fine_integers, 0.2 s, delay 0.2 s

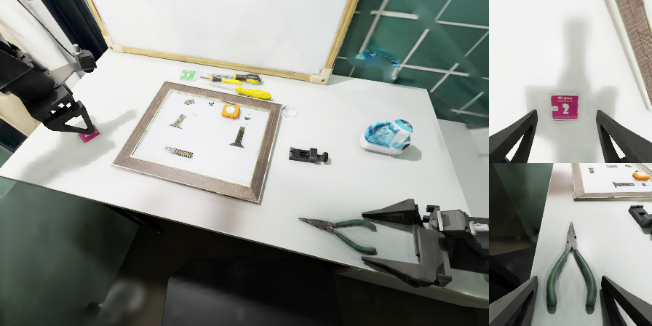R 287 -185 17, 24 85 -47, 96 -28 -1, 71. L 518 363 43, 10 -11 -99, -72 -70 1, 62. Base. Camera 216 25 393, 49 0 -87, -1 -100 0
28678,-18461,1668,-18053,-13563,-10849,7068,51845,36280,4335,28280,-11968,2099,6198,0,0,0

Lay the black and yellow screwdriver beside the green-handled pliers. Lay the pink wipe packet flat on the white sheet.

28455,-18769,3864,-18331,-13341,-10494,7130,51846,36282,4339,28281,-11968,2099,6336,0,0,1
